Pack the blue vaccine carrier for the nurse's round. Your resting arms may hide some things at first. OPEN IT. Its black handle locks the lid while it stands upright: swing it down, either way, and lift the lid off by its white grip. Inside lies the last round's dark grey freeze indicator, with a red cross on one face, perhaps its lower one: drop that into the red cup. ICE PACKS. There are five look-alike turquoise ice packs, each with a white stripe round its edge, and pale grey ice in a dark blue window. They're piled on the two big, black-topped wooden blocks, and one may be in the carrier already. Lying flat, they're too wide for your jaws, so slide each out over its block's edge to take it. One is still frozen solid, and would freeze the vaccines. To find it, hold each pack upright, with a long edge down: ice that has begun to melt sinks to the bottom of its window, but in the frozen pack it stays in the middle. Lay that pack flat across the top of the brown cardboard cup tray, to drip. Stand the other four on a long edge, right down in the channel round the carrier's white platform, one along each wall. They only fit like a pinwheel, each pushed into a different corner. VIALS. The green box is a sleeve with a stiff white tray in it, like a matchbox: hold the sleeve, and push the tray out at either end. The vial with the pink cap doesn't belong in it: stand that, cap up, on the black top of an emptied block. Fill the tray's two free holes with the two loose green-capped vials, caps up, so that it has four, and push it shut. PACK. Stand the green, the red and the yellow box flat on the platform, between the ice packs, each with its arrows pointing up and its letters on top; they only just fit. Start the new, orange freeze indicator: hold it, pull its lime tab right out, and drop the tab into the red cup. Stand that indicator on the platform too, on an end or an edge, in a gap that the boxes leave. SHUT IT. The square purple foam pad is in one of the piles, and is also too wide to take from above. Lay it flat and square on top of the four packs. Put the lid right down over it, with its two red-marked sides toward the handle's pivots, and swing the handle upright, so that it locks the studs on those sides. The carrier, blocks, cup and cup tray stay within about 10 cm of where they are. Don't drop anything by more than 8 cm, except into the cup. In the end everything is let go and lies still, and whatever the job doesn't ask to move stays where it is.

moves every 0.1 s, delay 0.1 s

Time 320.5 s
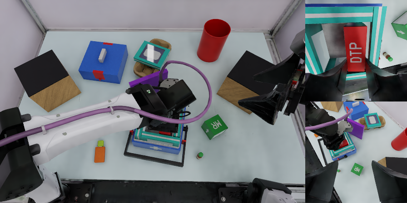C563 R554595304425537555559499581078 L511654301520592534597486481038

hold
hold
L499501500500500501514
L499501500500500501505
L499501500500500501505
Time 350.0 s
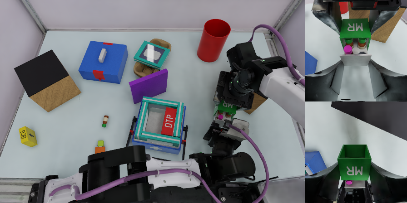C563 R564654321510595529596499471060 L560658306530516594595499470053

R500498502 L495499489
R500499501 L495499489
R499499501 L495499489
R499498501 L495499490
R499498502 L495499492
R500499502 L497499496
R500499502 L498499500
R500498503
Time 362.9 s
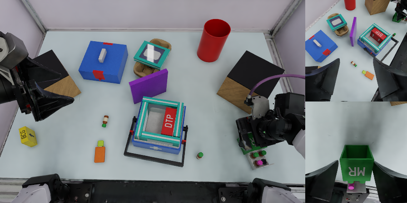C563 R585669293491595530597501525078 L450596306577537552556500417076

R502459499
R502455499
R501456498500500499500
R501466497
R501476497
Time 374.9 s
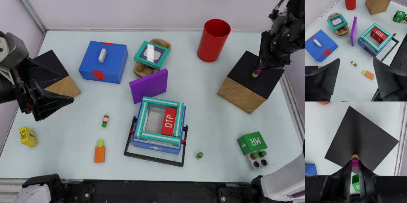C563 R590633347505589546599501487015 L449596306577538552556500417076

R499500497
R499500497
R500500498
hold
hold
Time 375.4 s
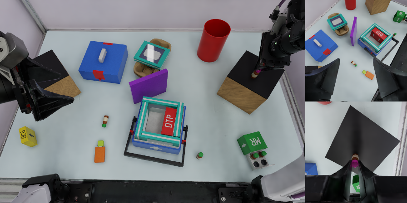C563 R589633347503588547599503488015 L449596306577538552556500417076

hold
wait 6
R501500499500501499524
R501500499500501499524
R500500499500500499522
hold
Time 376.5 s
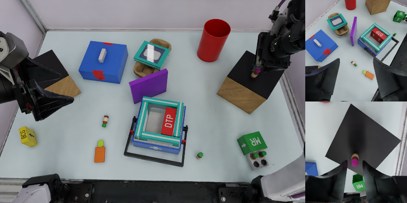C563 R589633346503589545599503488038 L449596306577538552556500417076

hold
R501498502
R501498502
R500497502
R500496502500500500500
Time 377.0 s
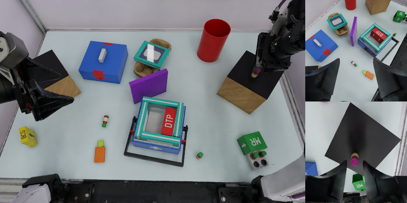C563 R589633346503589545599503488038 L449596306577538552556500417076

R500489499
R499482497499500500500
R500470498
R500460500
R500466503
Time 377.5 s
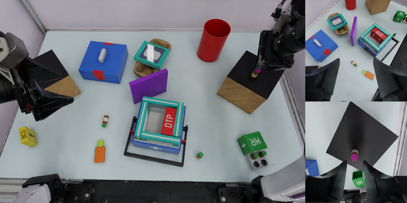C563 R589628344504589546599502488038 L449596306577538552556500417076

R500478503500500500500
R500496502497500501500
R500506502496500501500
R500507504496500501500
R501505506
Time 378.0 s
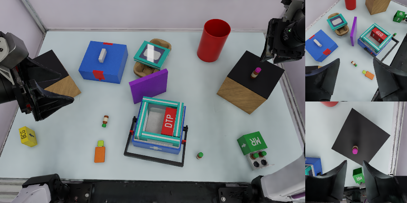C563 R589619344504588548599502488038 L449596306577538552556500417076

R501505507
R501504507
R501503506
R500501503
hold
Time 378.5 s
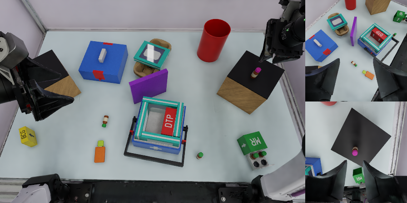C563 R589621345504589546599502488038 L449596306577538552556500417076

hold
hold
hold
hold
R490493496507491502500 L496513507495492503460
R481485491513482504500 L493526515490485507460
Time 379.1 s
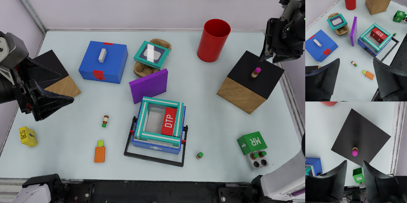C563 R589621345504589546599502488038 L449596306576538552557500418071

R463474470523467508500 L493551523481476512470
R448458453531456511500 L493565528476468516500
R438450438537450514500 L494577531472464519500
R432447433539447515500 L493581534470461520500
R433456435536447515500 L492578538472460521500
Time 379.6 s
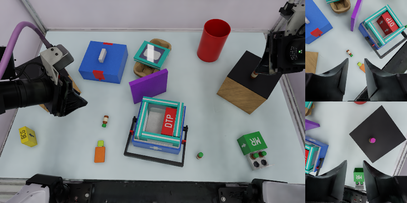C563 R574609325470570564594510532038 L453622311555569548574487434036

R435465437533447515500 L494573539474461521500
R445474448527454513500 L494573534474463522500
R452480453522460512500 L495574529473465522500
R463487465515471509500 L496562526478470520500
R472493474509479507500 L498549526483474517500
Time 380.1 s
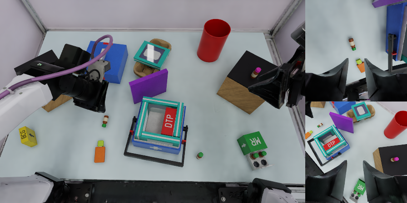C563 R558596306433542561567499575038 L454656318516596522595491471036

R483500486504487505500 L498531519490482512500
R490505494500492504500 L497519513494488508500
R493507497498495504500 L496507508498493506500
R494508497497496504500 L496499507501496504500
R494508497497496504500 L496495507503497504500
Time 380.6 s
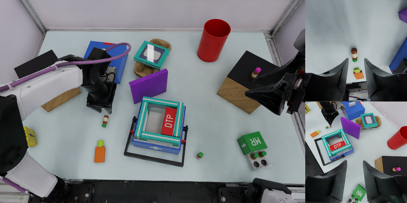C563 R555594304428538558561496579038 L454667322505599512599497485036

R494508497497496504500 L496494506503498503500
R495508497497496503500 L496494506502498503500
R495508497497497503500 L496495506502498503500
R496507498497497503500 L497495505502499503500
R497505498498498502500 L497497502
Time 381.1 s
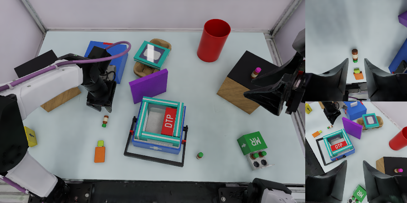C563 R554595304426538556560498580038 L454666323504599513599498486036

R498501498 L498499499
hold
hold
hold
hold
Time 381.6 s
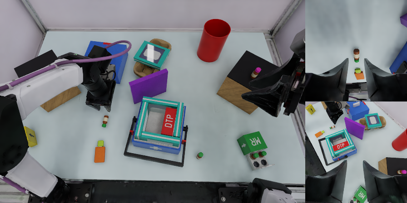C563 R554596304424537554558500581038 L453666323502599514599500486036

hold
L502511500501500499500
L503521500503500498500
L502530496
L500537491501500499500
L499531491500500499500
L499525492499500500500
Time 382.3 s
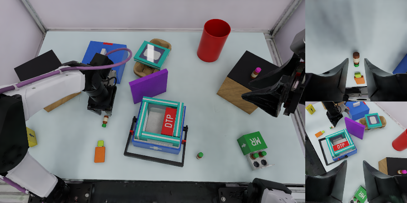C563 R554596303424537554558500581038 L453672321502599514599500486036

L500517495
L500511496
L500509497
L499508496
L498508496
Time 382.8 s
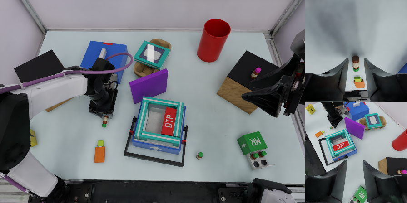C563 R554596303424537554558500581038 L453676320502599514599500486036

L498508495
L498507496
L499504497
hold
hold
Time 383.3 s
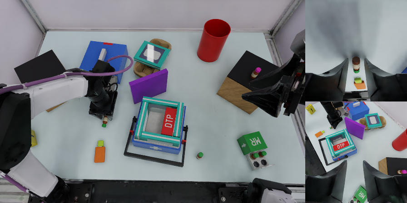C563 R554596303424537554558500581038 L453678319501599513599500486036

hold
hold
L500500500500500499465
L500500500500500499465
L500499500500500499477
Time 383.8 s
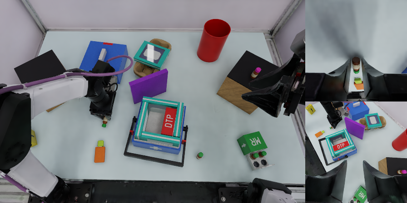C563 R554596303424537554558500581038 L453678319501599513599500486020

L501499500500500499485
L501499499500500500485
L501499500500500500485
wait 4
R494504502504501495500 L501485497499499499490
R488509503509502489500 L501471494498499499490
R466516497516498482500 L505452487494495495490
R448517492523495478500 L509435482491492490490
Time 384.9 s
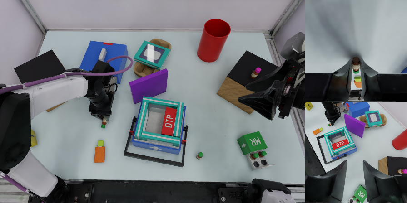C563 R549601301426542553555492583038 L453675317501600510599500487016

R434521488526491476500 L517440457478482480490
R431523490528491475500 L522453429463474472490
R428517493529492477500 L520469413453469469490
R425514495529493479500 L521476411451468468490
R422515493529492480500 L520478423457472472490
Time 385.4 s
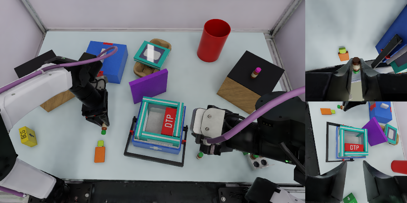C563 R521613285425554538516459590038 L458661302525596486596477514016

R420518489529490481500 L520477438466476475490
R420519484529487481500 L516479459477483481490
R418516480529485481500 L512483472484488486490
R417507478528483483500 L508487486490493491490
R417506477527481483500 L505490493494496494490
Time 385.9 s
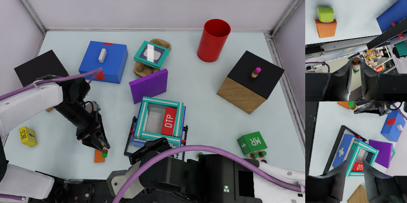C563 R492633274441572536472440575038 L461658283549579464584469545016

R427506479523484486500 L503491496496497496490
R437505481520486488500 L502491496496498496490
R456501487514491493500 L502492496496498497490
R469497491510494497500 L502492496497498497490
R483492496506498501500 L502492496497498497490
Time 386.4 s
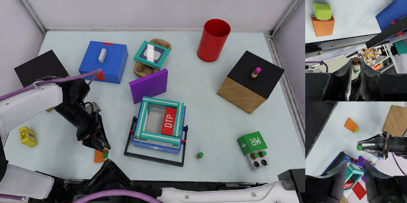C563 R468642266449577539444436552038 L462658283551578464583468546016

R488488498505499503500 L501492496497498497490
R490485498504500504500 L501494497498499498490
R490485498503500504500 L501496497
R490486498503500504500 L501497498
R490486498503501504500 L500499499
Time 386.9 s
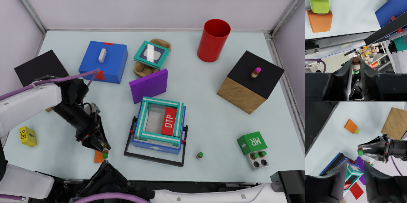C563 R467643266450577540441436549038 L463656282553576462581468549016

R492489498502501504500
R495494499
R498499500
hold
hold
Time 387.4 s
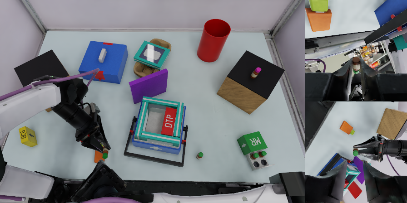C563 R465640265448574542443433548038 L463655282554576463581467549016

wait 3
R496503505
R493508511500500502500
R491513516
R491517518
R494521520
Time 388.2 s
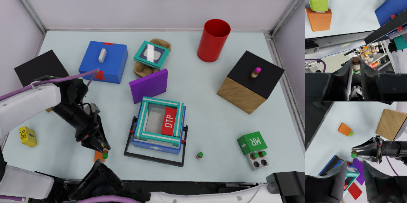C563 R462640267446573543445431548038 L463655282554576462581467549016

R497525519
R501526516499498497500
R503525513499498496500
R504520509499498496500
R504516504498498496500
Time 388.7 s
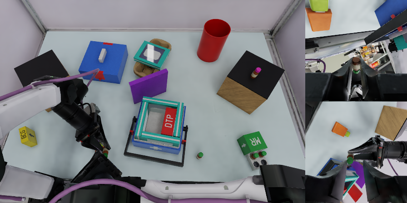C563 R460644274446572545447430548038 L463655282554576463581467549016

R505515502498498497500
R505514502498498497500
R505514502498498497500
R506515502498498496500
R506513502498499497500
R504509502
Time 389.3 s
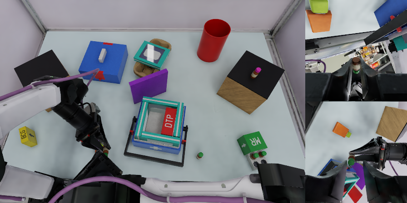C563 R461646274447573543445431548038 L463656282554576463581467549016

R501504500
hold
hold
hold
hold
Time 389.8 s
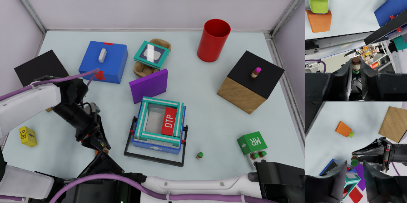C563 R462648274447574542444433548038 L463656282554576463581467549016

hold
R501500500501500499462
R501500500501500499463
R501500500501500499476
R500499500501500500487
R500499500501500500487
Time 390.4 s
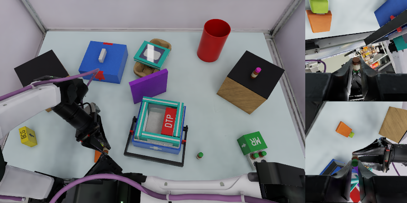C563 R462648274448574542444433548014 L462656282554576463581467549016

R500499501501500500487
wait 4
L500499500499499500520
L500499500499499500520
L500500500499500500519
hold
L501501502
L501500503
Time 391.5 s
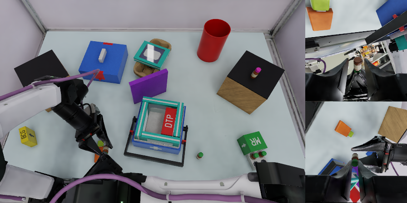C563 R462648274448574543443432547014 L462656281553575461581468549036

L501500503
L500499504
L499497504
L494493508502501500500
L488489513501502500500
L482485520
L477484524
L480487518500500501500
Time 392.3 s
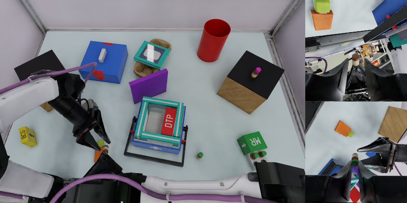C563 R462648275448574543443432547014 L460653286554575462581467549036

L484490513
L490494505
L493497502
L495498501
L495498501
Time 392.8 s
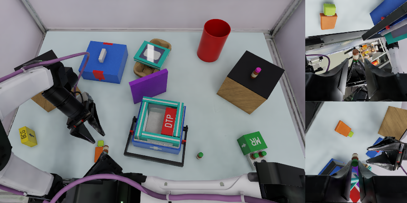C563 R462648274448574543444432547014 L456650290554575462581467549036

L496498502
L496499502
L497499502
L498499502
hold
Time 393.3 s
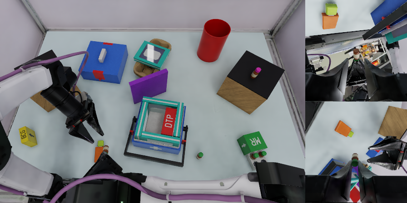C563 R462648274448574543444432548014 L455650290553575462581468549036

hold
hold
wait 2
R515495500497506501490 L499493503510504499500
R531489501495513501490 L497485507519508498500
R556474503492523505490 L495469513537516497500
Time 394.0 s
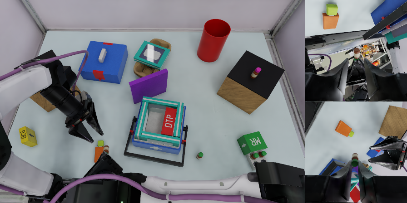C563 R464650274450575543445434551014 L455650291553576463582466546036

R575454504490531509490 L495453519552522496500
R589443505489537514490 L495441521563525495500
R596444505488541516490 L496437521566527494500
R602461505487543514490 L497438520566529495500
R606475505486544511490 L498438523567530495500
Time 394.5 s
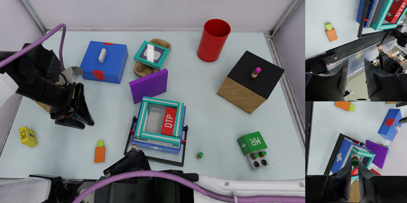C563 R487634274453574548476437574014 L452631296553585502585447500036

R608486505485544509490 L500436525568531495500
R609490503484544509490 L501432526570531494500
R608494502484543510490 L502433525568530494500
R607497500484542510490 L504435523566530494500
R604504497482537508490 L505443520557526495500
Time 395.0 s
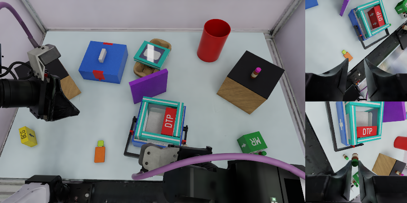C563 R527626275466576555533456583014 L449609301565563543571470436036

R599510494480532506490 L505449518550523496500
R592516492480525507490 L506460515538518497500
R585520489480519508490 L505469512529513497500
R578523493483517508490 L506479508519509497500
R551518493489506507490 L506483506514507497500
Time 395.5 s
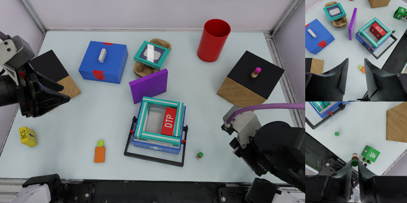C563 R561628277478581555575478562014 L448600305573544552560494420036

R542521500491502508490 L506488504509505498500
R515515500496489508490 L506490504508504498500
R537523503495503509490 L505490504507504498500
R551532505494511509490 L505490504507504498500
R548539501494515509490 L505490504507504498500
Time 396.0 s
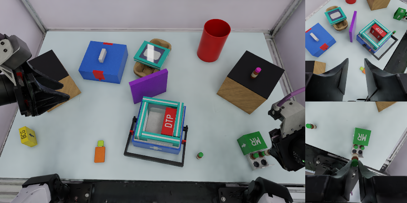C563 R584636278489585551593490537014 L448599305574542552559496419036

R534539501495510507490 L505490504507503498500
R508527503501498503490 L505490503507503497500
R497515503503496501490 L505491503507503498500
R495506503504496500490 L504493502505502498500
R494501503503497501490 L503496501503501499500
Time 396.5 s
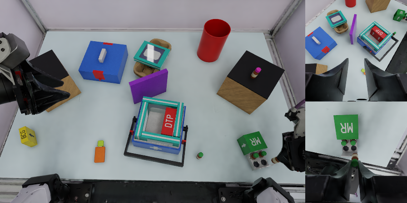C563 R596650276490589544598500521014 L449597306576538552557500418036

R495499502503497502490
R495498502502497502490 L501502500
R494498501502497502490 L500503499
R493498501502497502490 L500503499
R494498501502498502490 L500502499
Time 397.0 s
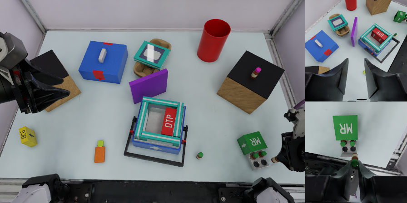C563 R596650277490589545598499522014 L449596307576537553556501417036

R494499500501498502490
R495500499
R496500498
R498501498
R499500498
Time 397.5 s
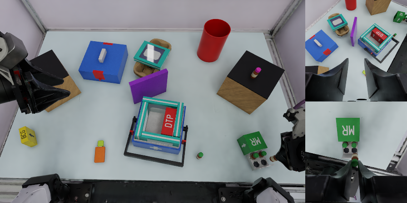C563 R595650277488588546597500524014 L449596306576537553557500418036

hold
hold
hold
hold
hold
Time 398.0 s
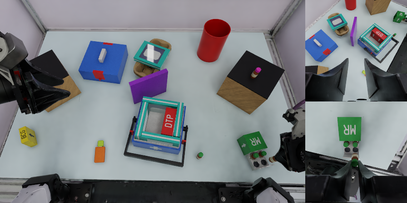C563 R594650277488588546597501524014 L449596306576537552557500418036

hold
R502502502502500499490
R503504504503500499490
R503509504503500499490
R503513504503500499490
R504516504503501499490
